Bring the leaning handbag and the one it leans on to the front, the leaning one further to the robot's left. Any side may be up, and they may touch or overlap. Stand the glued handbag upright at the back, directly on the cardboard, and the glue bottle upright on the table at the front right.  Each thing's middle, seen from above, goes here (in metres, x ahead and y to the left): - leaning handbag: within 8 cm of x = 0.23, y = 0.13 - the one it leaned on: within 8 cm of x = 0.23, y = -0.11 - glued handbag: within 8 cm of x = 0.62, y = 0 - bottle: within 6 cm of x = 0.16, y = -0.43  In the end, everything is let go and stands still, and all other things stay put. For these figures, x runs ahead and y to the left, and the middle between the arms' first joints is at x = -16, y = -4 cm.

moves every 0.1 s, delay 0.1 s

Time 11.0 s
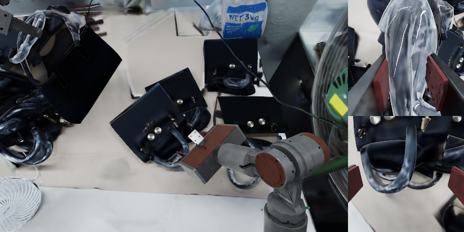C563 R506647298461583540571500570083e558645216 L411585350542583537579487440027e362582271

R493492513494501494500e497478532
R499495505
hold
hold
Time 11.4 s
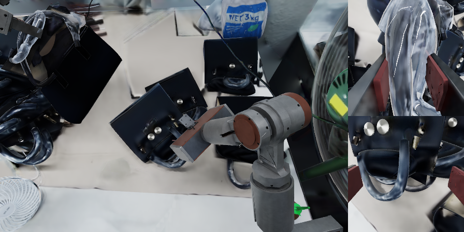C563 R504643304468589534572500569083e556636229 L411585350542583537579487440027e362582271

hold
R494517503500498500471
R489534505501497499471
R487538507500498499488
R487535509e507507494
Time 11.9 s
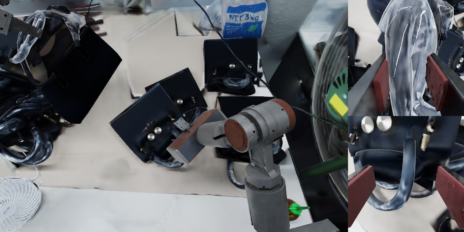C563 R500652305467589533570500571057e556638226 L411585350542583537579487440027e362582271

R491527508e509504498
R494519506
R497509503
R499502501
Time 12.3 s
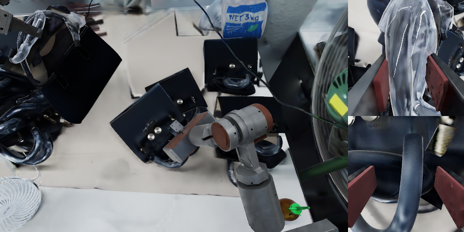C563 R497662308468589533570499572055e558639225 L411585350542583537579487440027e362582271

hold
hold
R500500500500500500460
R500500500500500500460
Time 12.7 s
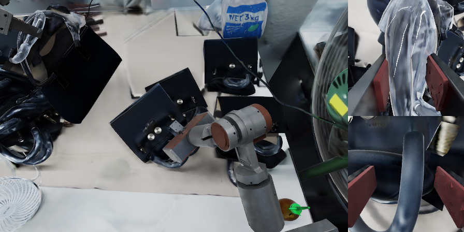C563 R497662308468589532570499572037e558640225 L411585350542583537579487440027e362582271

R500500500500500500462
R500500500500500500479
R500500500500500500485
R500500500500500500487
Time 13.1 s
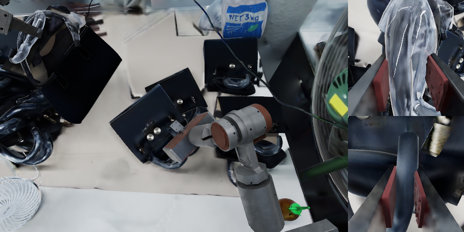C563 R497662308468589533570499571013e557639225 L411585350542583537579487440027e362582271

R500500500500500500488
R500500500500500500488
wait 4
R495486497500501501490
R490472495499502502490
R474476486498504504490
R461485477497507505490
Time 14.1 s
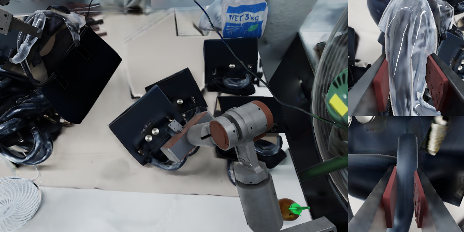C563 R495657306467589532572501569012e555638226 L411585350542583537579487440027e362582271

R453495471497508506490e480500490
R451501470497508506490e484502489
R453504468496507506490
R453504466496508507490
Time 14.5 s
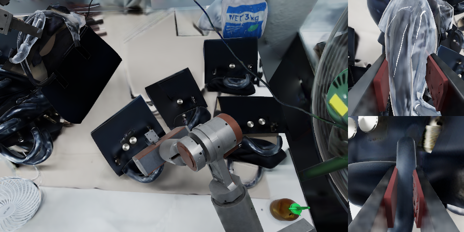C563 R476655295464587532580511560011e546638221 L411585350542583537579487440027e362582271

R458508461495510507490
R463511458495510508490e494510476
R475514457495510508490e508515478
R487516459495510507490
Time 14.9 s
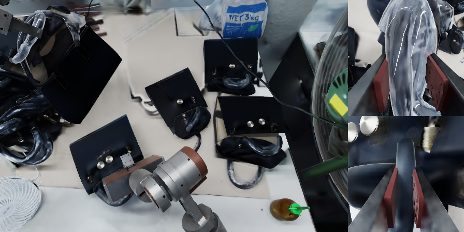C563 R457658279458585532585525546011e538642209 L411585350542583537579487440027e362582271

R493517464496509506490
R495516468497507506490e514514477
R497515478498504503490e519511492
R500516486499501501490
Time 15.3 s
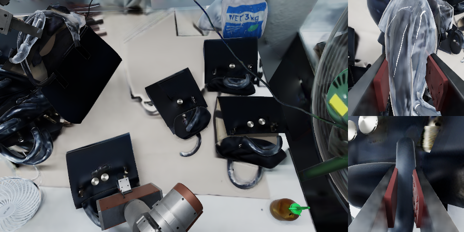C563 R454665265455583533588535533011e542648198 L411585350542583537579487440027e362582271

R501509493
R501503498
hold
hold
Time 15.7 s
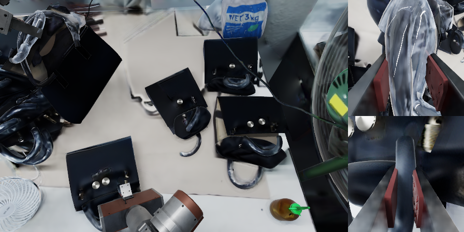C563 R454668262454582533587536532011e544649196 L411585350542583537579487440027e362582271

R500500500500500500527
R500500500500500500527
R500500500500500500516
hold
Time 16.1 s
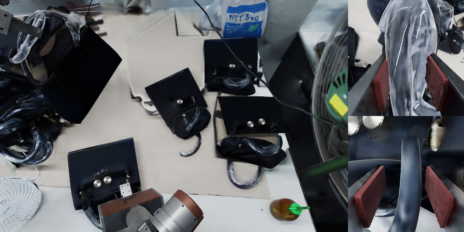C563 R454668262454582533587536533037e544649196 L411585350542583537579487440027e362582271

hold
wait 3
R511488501499502499500
R522476502498504498500
R533478524494510495500
